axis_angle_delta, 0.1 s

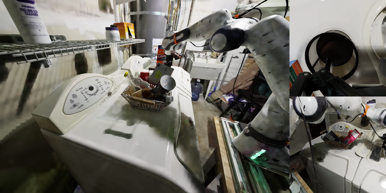R 594 -476 56, 0 -7 -100, 16 99 -7, 76. Camera 380 529 356, 35 -78 -52, -90 -43 5

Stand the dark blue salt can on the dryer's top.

position: -0.5 1.6 7.3; rotation: -0.59 -0.74 -0.33 4.1; gripper: 8.4
